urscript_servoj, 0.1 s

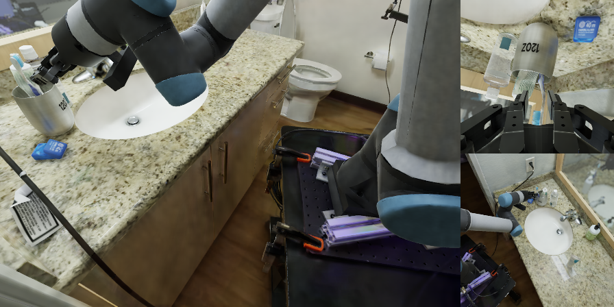R joints -196 -67 118 -199 -78 160, 694 -8 162, 85 -3 -52, -8 98 -18, 26. Camera 297 349 372, 7 -69 -72, -99 -13 4
servoj([-3.4230, -1.1685, 2.0661, -3.4779, -1.3619, 2.7984])
rq_move(177)

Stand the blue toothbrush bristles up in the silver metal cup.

servoj([-3.4318, -1.2302, 2.1064, -3.4560, -1.3544, 2.7930])
rq_move(143)
